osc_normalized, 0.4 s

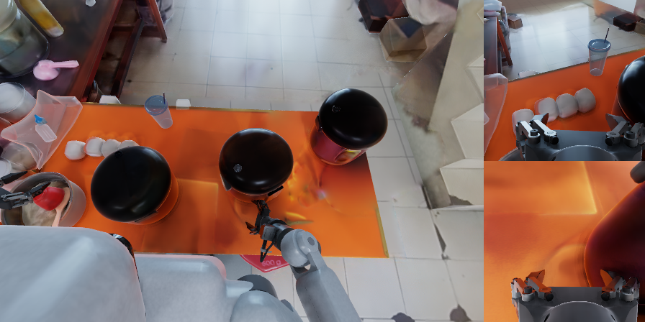R 248 -223 53, 42 41 -81, 91 -22 36, 88. L 298 459 267, 76 -29 -59, -37 -93 -2, 89. Camera 107 -175 931, 38 -1 -92, 3 -100 2

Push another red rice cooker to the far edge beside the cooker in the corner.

[0.072, 0.001, 0.002, -0.009, -0.001, -0.008, -1.00, 0.000, 0.000, 0.000, 0.000, 0.000, 0.000, -1.00]
